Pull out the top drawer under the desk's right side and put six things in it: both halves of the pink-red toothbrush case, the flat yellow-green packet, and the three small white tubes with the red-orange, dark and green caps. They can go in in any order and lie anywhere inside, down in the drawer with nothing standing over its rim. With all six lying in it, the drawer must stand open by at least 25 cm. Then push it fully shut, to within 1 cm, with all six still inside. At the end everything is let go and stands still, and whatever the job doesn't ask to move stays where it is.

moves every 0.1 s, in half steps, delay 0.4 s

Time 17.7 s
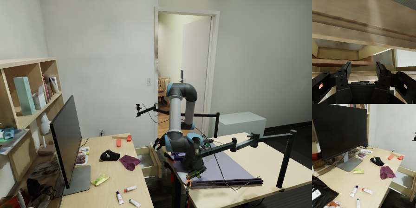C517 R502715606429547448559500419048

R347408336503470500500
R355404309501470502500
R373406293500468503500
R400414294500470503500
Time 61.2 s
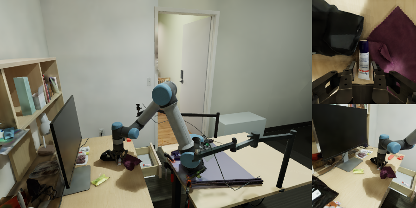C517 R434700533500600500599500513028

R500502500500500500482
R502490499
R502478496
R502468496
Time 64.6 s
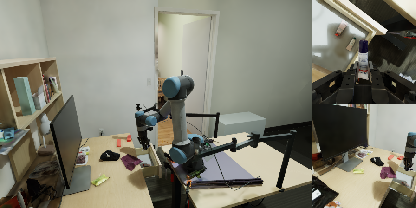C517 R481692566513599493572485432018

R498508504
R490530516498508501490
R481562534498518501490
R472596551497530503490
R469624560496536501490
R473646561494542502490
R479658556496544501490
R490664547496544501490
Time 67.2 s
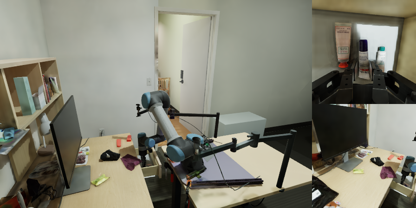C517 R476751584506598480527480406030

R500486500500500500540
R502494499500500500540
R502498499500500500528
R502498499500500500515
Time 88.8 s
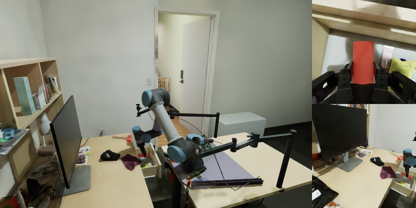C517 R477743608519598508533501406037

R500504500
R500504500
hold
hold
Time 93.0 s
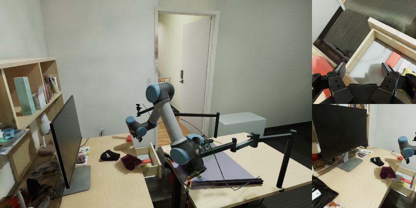C517 R459696614511586549579522443069

R447466515502446483500
R450466515502450483500
R456470510501454486500
R462472508503462487500
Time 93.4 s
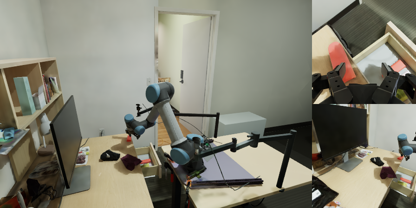C517 R450692617504586551595512472069

R471478506504472492500
R480484504502482496500
R490490503502492499500
R496496501
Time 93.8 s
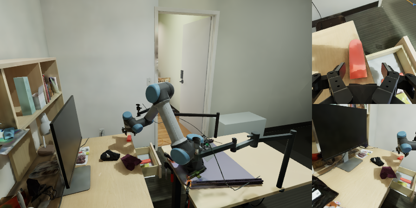C517 R443687619497586552600503501069

R497496503
hold
hold
hold
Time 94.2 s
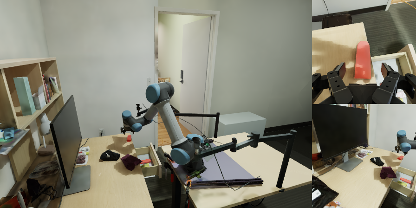C517 R440685619495585553600500508069

hold
R497528515
R495584538
R495610548
R499576530
R500526510
hold
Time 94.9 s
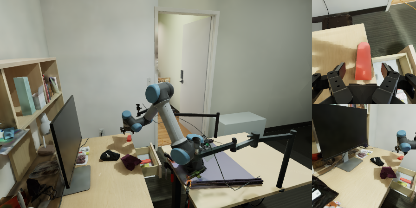C517 R440689622495585553600501508069

hold
hold
R501502502502502499460
R501502502502502499460
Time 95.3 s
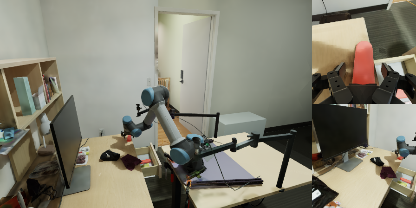C517 R439699626495585553600501508069

R501500502500502500460
R502500499500500500460
R502500499500500500463
R502500499500500500463
R502490496500500500463
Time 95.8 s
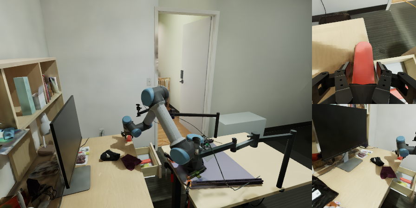C517 R439699626496585553600500508037

R501478492
R502466490
R501464489
R502464490
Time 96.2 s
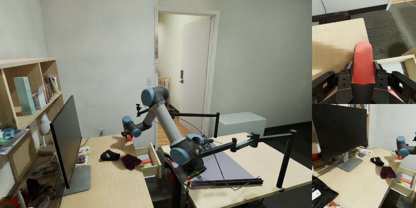C517 R439698626496585553600500508037

R501464489
R501472492
R501484494
R500494497
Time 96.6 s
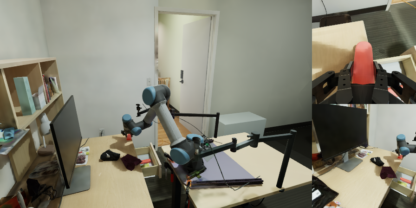C517 R440693624496585553600500508037

R502496499
R502496499
R502496499
hold
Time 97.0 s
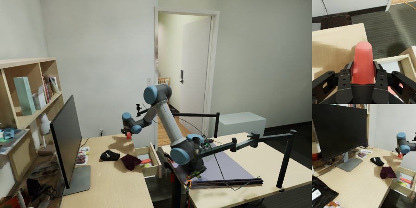C517 R440690623496584553600500508037

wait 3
R541512500502512499490
R634534496507540496490
R719548485515566493490
R709538480516562494490
R615516488510534497490
R533502499503510500490
hold
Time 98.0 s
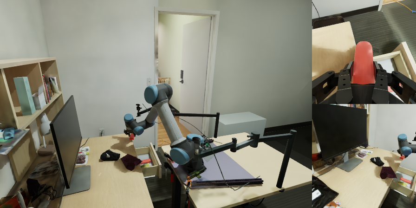C517 R459695622509582556599498488037

hold
hold
R498522504497504503490
R496582514486516511490
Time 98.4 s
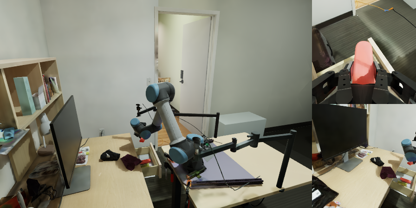C517 R474697620518580558596498473037

R497662518474534522490
R502722519464550532490
R511742504461558532490
R516716494465554526490
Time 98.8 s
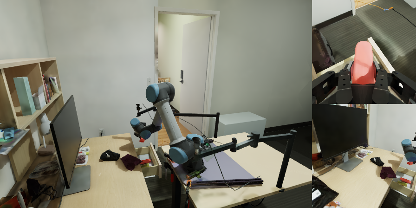C517 R473701621518581555595499470037

R514652489474538516490
R509574492488518507490
R505524496497504503490
R502506499
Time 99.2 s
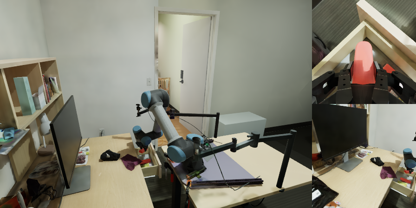C517 R475740622515594530580506441037

R503506497
R503506497
R502506496
R500504497
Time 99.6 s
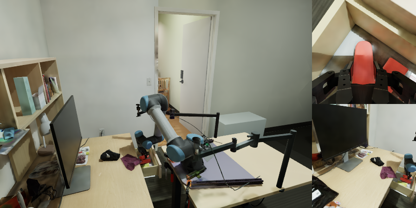C517 R475748622514596525575506434037

hold
hold
hold
R502502499498500501514
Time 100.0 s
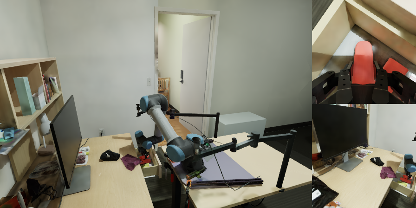C517 R476749622514596524575506434037

R500500500500500500512
R500488500500500500512
R500476500500500500506
R500466500
R500468503
R500472503
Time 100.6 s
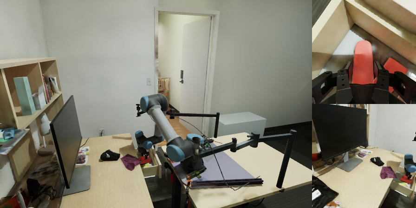C517 R476749621514596524575505434049

R500482503
R500488503
R498492504
R498492504
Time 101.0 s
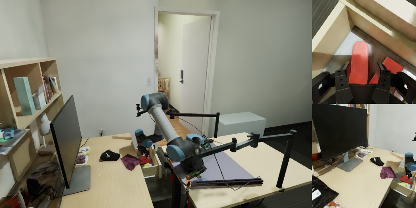C517 R476744621514596524575505434049

R498494501
hold
hold
hold
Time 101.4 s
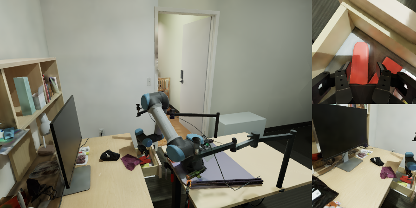C517 R476743621514596524575505434049

hold
R500498503502500499500
R503492503502494496500
R506484508502486493500
R510474510504478492500
R514466514505472488500
R518458516507466484500
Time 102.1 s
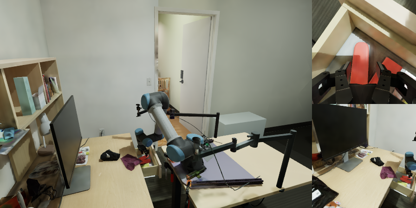C517 R476743622514596524576505435049

R522450518506460479500
R525444518508456478500
R528438518508454475500
R529434520508452472500
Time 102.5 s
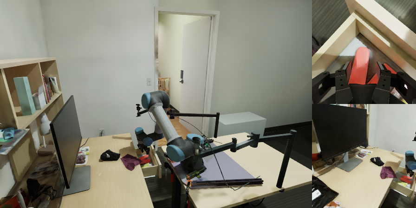C517 R478737624516594530585501448049

R532428517507452468500
R534426516506450464500
R536424515505450462500
R534424513504452461500
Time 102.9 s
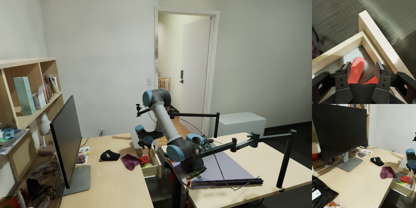C517 R482726627520590539596490474049

R535424510504454461500
R538424508504456461500
R536428506504458461500
R537430503502462462500
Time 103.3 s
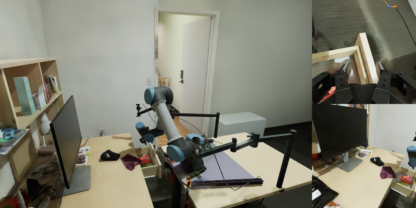C517 R488713630526583549595468503049

R533436502501468463500
R530440499499472464500
R527448498499476467500
R524456498500478472500
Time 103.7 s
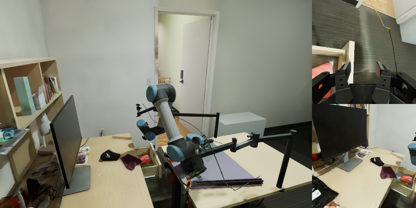C517 R495700631531575559581446526049

R522464498499482477500
R516474497499488483500
R510484497498494488500
R504494499
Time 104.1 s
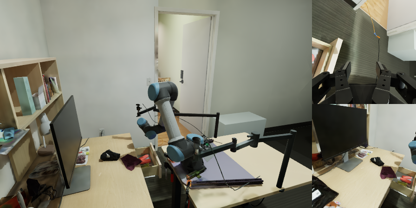C517 R500690631536568564563432538049

hold
hold
hold
hold
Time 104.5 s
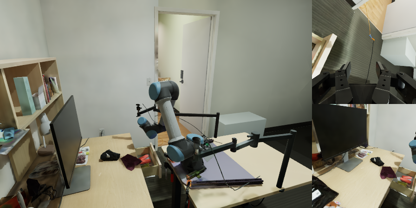C517 R502686631537566566555428541049

R501506502497498500500
R504522505490494498500
R508546509479490497500
R513572510466484494500
R517592512455480496500
R519608510448474499500
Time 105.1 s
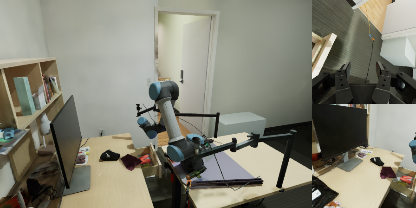C517 R502687631537567565554428543049

R521618506443472503500
R522622498440468508500
R521622491439466514500
R517616486438464523500
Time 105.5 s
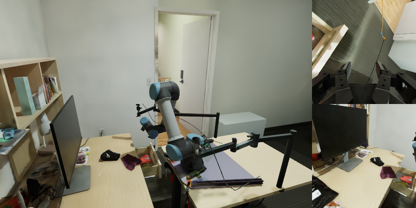C517 R505701633532580551546440566049

R513608481442464530500
R509594480447464539500
R505580478454468545500
R500562482461472550500
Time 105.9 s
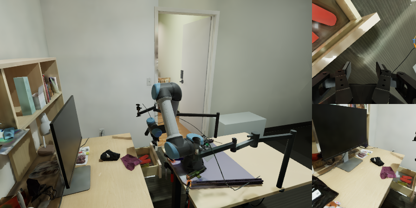C517 R508723632517596522533473591049

R499548486470476551500
R498534494477482550500
R497522500485486548500
R497514505490492545500
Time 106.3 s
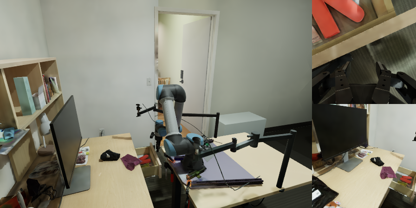C517 R509737628489599493515509599049

R498508507495494538500
R499506508496496527500
R501502507498498517500
R501502504498500507500
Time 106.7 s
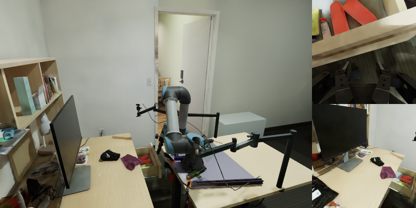C517 R509741627461590480500522598049

hold
R500504497
R500504500
hold
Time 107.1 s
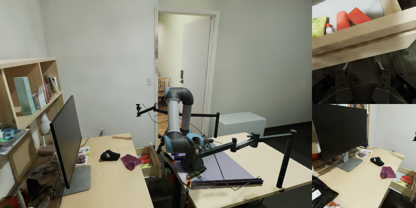C517 R509741629450584478495523597049

hold
hold
hold
R493500498500500503460
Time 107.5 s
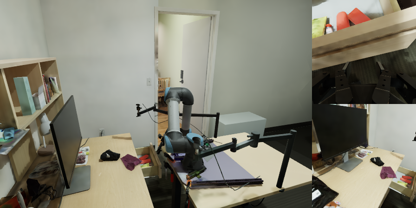C517 R509742629451584478495523597049

R486500496500500503460
R481500495498500504460
R479502494498500504469
R482502494498500504485
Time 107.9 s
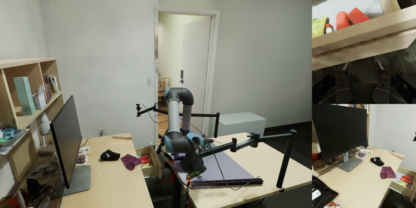C517 R509742628450584477495523597047

R483502496500500503494
R485500494
R483500496500500503500
R483500496
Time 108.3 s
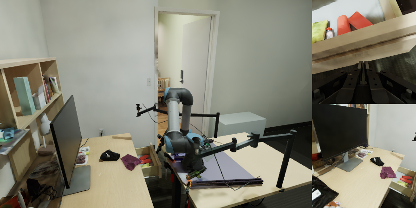C517 R505742628448582477495524597001

R483500496498500504499
R481500495
R478502495497498505499
R471502493497498505499
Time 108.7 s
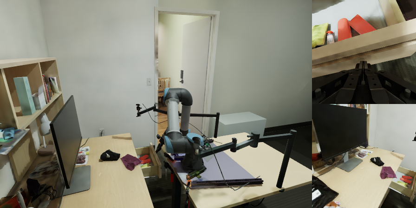C517 R503742627447581477495524597001

R467502491498500507499
R464500491498500507499
R464500491498500507499
R464500491495498507499
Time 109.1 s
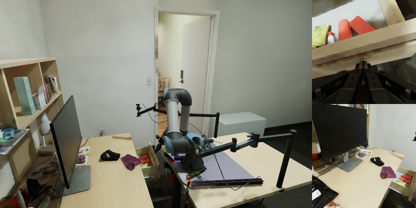C517 R500742626445580475494526596001

R464502491497500505499
R474502493
R474502493499500506499
R472500492498500507499
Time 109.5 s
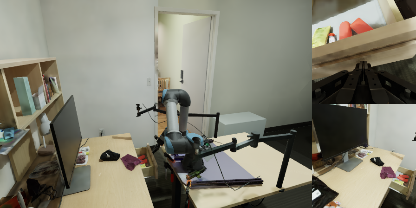C517 R494742625442577474493527596001

R464500491496500508499
R464500491497500505499
R464502491498498507499
R464502491498498507499
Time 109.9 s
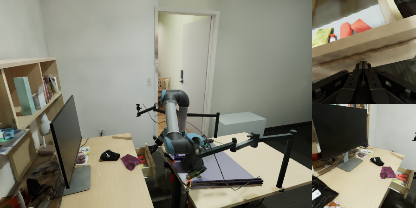C517 R489743624439575473492528596001

R474500493
R474500493498500504499
R474500493498500504499
R465500492498500507499
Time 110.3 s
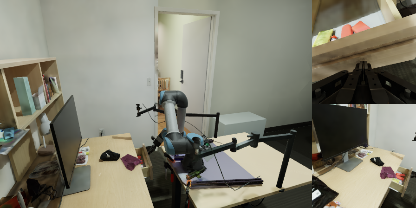C517 R483743622436572472491530595001

R464500491498500507499
R464500491498500507499
R464500491497500505499
R475500495
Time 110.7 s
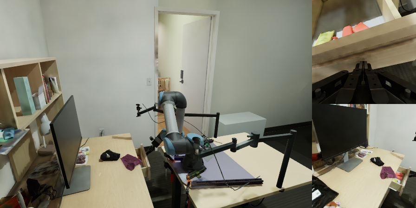C517 R478743621434570471490531595001

R474500493497500505499
R471500493498500507499
R464502491496500508499
R464502491498498507499
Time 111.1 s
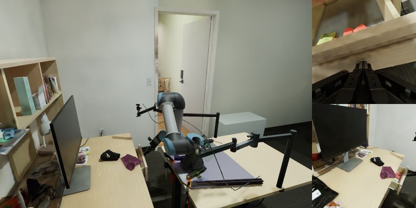C517 R473743619432567470489532594001

R465502492498498507499
R464500491498498507499
R474500493
R474500493498500504499
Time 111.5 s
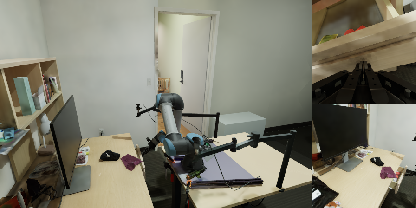C517 R468743618429563468488533594001

R472500494498500504499
R464500491498500507499
R464500491498500507499
R464500491498500507499
